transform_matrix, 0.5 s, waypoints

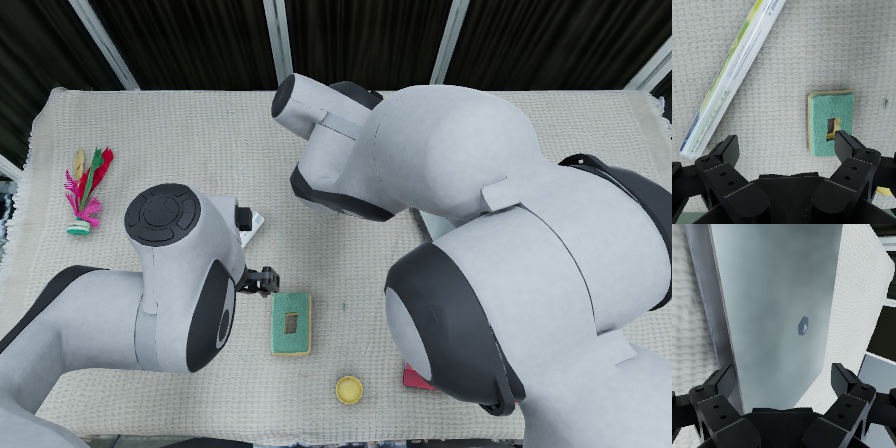R 565 -180 76, -1 -73 -69, 22 -67 71, 85. L 313 141 149, 0 0 -100, 0 -100 0, 85. Camera 151 -15 872, 35 0 -94, -1 -100 0
right matrix: 0.975 0.223 -0.012 0.565 0.145 -0.673 -0.726 -0.180 -0.170 0.706 -0.688 0.076; gripper: 0.085
left matrix: 1.000 -0.002 -0.001 0.313 -0.002 -1.000 -0.004 0.141 0.000 0.004 -1.000 0.149; gripper: 0.085

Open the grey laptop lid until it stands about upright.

right matrix: 0.974 0.225 -0.017 0.563 0.142 -0.671 -0.728 -0.183 -0.175 0.707 -0.686 0.083
left matrix: 1.000 -0.002 -0.004 0.312 -0.002 -1.000 -0.002 0.140 -0.004 0.002 -1.000 0.149
